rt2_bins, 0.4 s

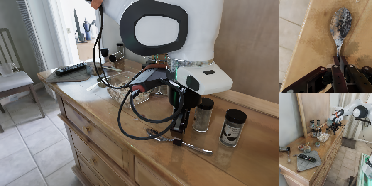R 569 -405 18, -4 0 -100, 90 43 -4, 8. Camera 283 -586 332, 58 66 -48, 75 -66 -2

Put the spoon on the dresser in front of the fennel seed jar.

0 128 128 128 128 128 127 255
